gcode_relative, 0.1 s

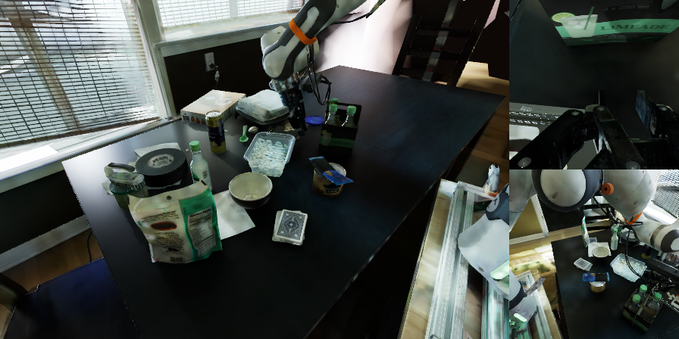R 564 -249 50, -33 -12 -94, -28 96 -2, 33. Camera 192 502 480, 51 -63 -59, -79 -61 -4

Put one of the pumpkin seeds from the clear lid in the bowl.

G91 G1 X10.7 Y2.1 Z3.2 A0.5 B-2.3 C-0.9 S33.8
